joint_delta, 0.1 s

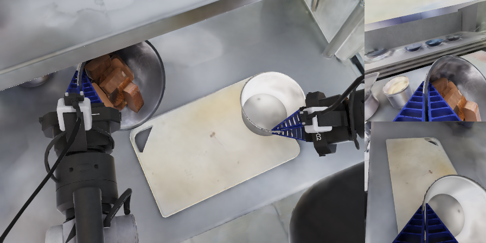R joints 10 -68 3 -132 -90 48 -147, 285 -165 86, 30 71 -64, 95 -24 18, 4. L joints 0 16 -7 -139 2 40 87, 471 163 244, 98 -22 -4, -22 -96 -17, 7. Camera 149 104 777, 31 -13 -94, -38 -93 0

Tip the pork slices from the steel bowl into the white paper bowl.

R502501500497504497500497 L500500500500500500500493
